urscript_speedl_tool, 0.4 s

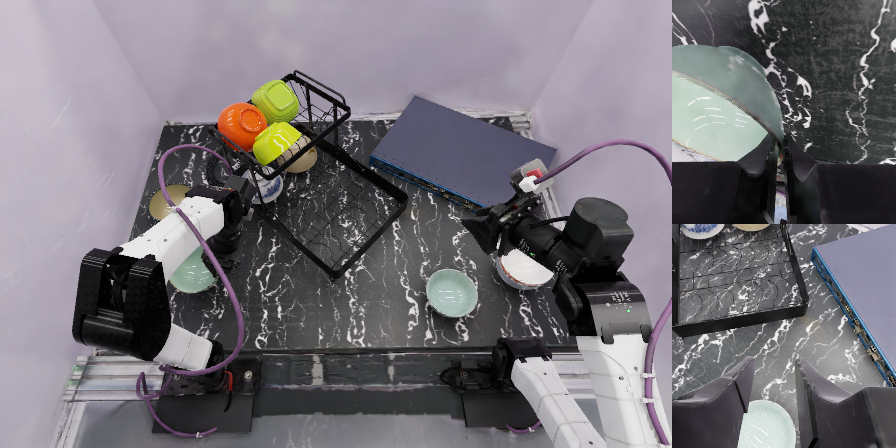R 233 563 349, -55 27 79, 82 0 57, 31. L -281 771 338, -31 95 5, 94 31 -16, 5. Camera 850, -2 86 51, 100 2 0

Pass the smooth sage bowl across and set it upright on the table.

speedl(in_tool([0.000, 0.000, 0.000, 0.00, 0.00, 0.00]), a=5) # right
rq_move(172) # right
speedl(in_tool([0.001, 0.001, -0.002, -0.01, 0.01, 0.00]), a=5) # left
rq_move(255) # left
